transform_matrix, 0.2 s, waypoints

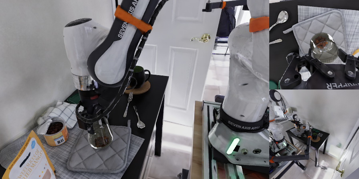R 446 125 111, 0 0 -100, 11 99 0, 74. Camera 168 501 541, 29 -79 -54, -95 -32 -4
matrix: -0.994 0.110 0.004 0.446 0.110 0.994 0.000 0.125 -0.004 0.000 -1.000 0.111; gripper: 0.074

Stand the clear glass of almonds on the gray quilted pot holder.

gripper: 0.084
